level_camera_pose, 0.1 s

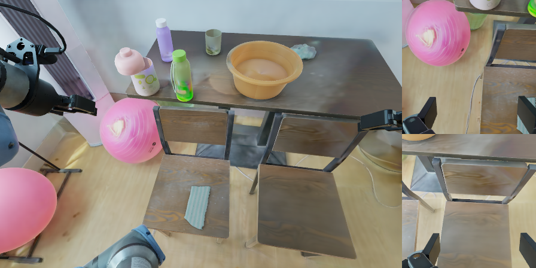R 387 356 260, 7 89 46, 99 -2 -10, 87. L -337 367 345, 4 88 47, 100 -1 -6, 88. Camera 923, -3 81 58, 100 4 0
R597589315507589546599498490087 L416592336504588547600499494088

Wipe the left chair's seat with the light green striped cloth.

L419604344507590543600493499088
